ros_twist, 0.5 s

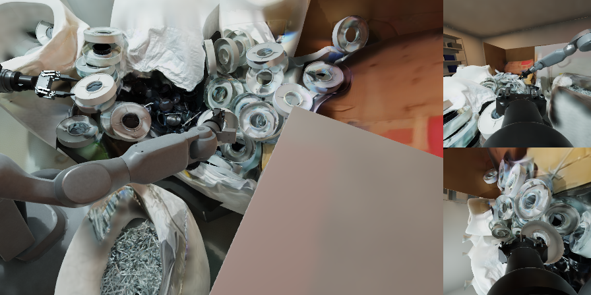R 720 -403 166, 74 32 -59, -49 -35 -80, 5. L 398 5 300, 61 -78 -13, -79 -60 -6, 56. Camera 226 -805 1119, 35 29 -89, 64 -77 0

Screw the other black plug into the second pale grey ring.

right_twist: {linear: {x: -0.015, y: 0.123, z: 0.092}, angular: {x: -0.07, y: 0.41, z: -0.70}}
right_gripper: {position: 0.000}
left_twist: {linear: {x: 0.123, y: -0.133, z: 0.037}, angular: {x: -0.91, y: 1.24, z: -0.03}}
left_gripper: {position: 0.062}
